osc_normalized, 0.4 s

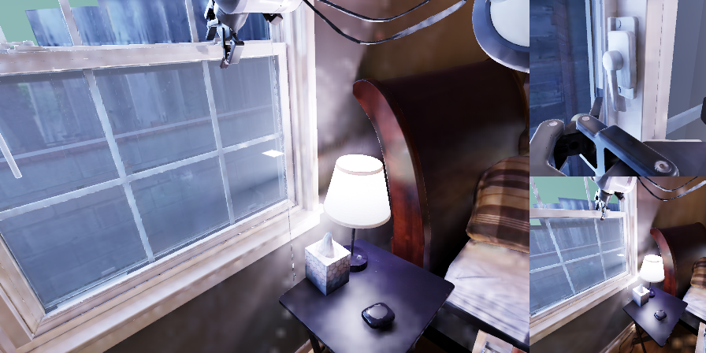R 754 -78 777, 80 -9 -60, -59 7 -80, 87. Camera 110 353 728, 70 -60 -39, -68 -72 -9

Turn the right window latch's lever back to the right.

[0.003, -0.001, -0.004, 0.000, 0.000, 0.000, -1.00]
